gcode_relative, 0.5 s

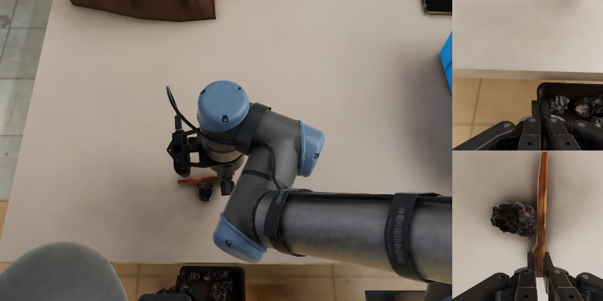R 306 5 19, 0 0 -100, 99 11 -1, 9. L 94 94 -21, 71 -5 -71, 0 -100 7, 3. Camera 1 -1 854, 40 1 -92, 0 -100 0

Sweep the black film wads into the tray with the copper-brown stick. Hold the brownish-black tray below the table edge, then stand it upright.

T1 G91 G1 X-141.3 Y-11.6 Z0.0 A0.2 B0.0 C-5.7 S0.0
T2 G91 G1 X0.0 Y0.0 Z0.0 A0.0 B0.0 C0.0 S0.2
